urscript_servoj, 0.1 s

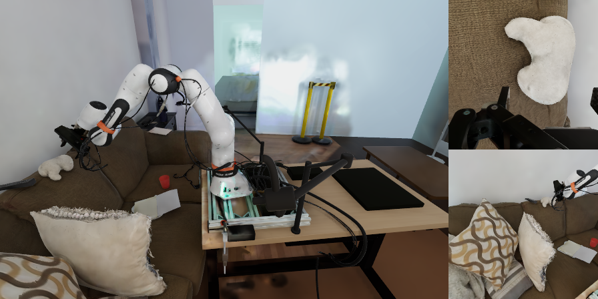R joints -6 32 -4 -106 -9 180 106, 790 -126 499, 66 -13 -74, 70 -24 67, 88. Camera 77 950 992, -8 -90 -43, -100 9 0
servoj([-0.1130, 0.5543, -0.0682, -1.8471, -0.1538, 3.1432, 1.8579])
rq_move(2)

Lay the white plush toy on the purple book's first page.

servoj([-0.0971, 0.6487, -0.0779, -1.7071, -0.1428, 3.0904, 1.8761])
rq_move(4)
